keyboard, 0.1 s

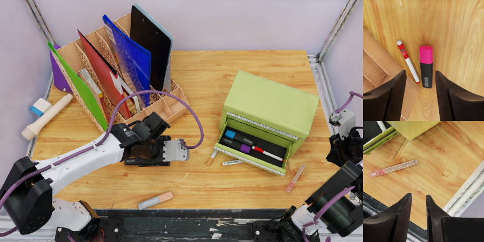R 455 825 366, -34 81 47, 82 1 57, 21. L -100 874 391, 31 92 25, -1 26 -96, 39. Camera 972, -1 86 51, 100 1 0

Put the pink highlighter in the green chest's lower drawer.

L> a7 f1 s1 q1 j1 x1
